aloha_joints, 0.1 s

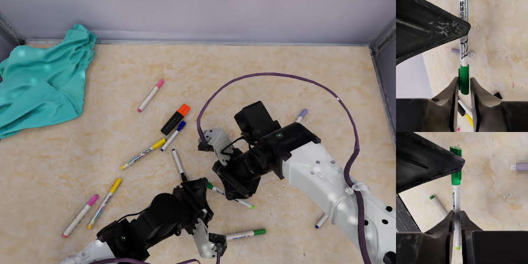R joints 27 106 78 -55 -32 -29, 267 -85 82, -16 54 -83, 81 -41 -43, 9. L joints -51 94 38 26 6 74, 281 -26 77, 45 -73 -51, -54 24 -81, 13. Camera 163 -17 747, 36 1 -93, 1 -100 -1
[-0.898, 1.649, 0.658, 0.457, 0.099, 1.298, 0.15, 0.466, 1.847, 1.357, -0.953, -0.565, -0.511, 0.10]

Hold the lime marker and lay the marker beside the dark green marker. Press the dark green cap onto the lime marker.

[-0.912, 1.652, 0.680, 0.442, 0.137, 1.293, 0.00, 0.470, 1.846, 1.364, -0.958, -0.577, -0.518, 0.00]
